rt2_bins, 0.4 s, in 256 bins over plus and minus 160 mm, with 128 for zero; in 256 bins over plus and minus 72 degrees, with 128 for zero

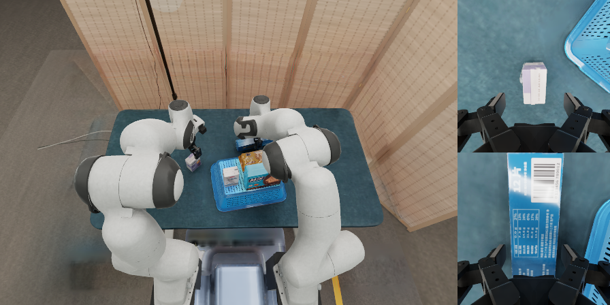R 628 -105 29, 0 0 -100, -96 -29 0, 72. L 490 216 142, -1 0 -100, -67 -75 1, 76. Camera -102 34 1125, 52 0 -86, 1 -100 0

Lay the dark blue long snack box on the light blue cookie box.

0 128 128 128 128 128 128 135 128 128 128 128 128 128 27
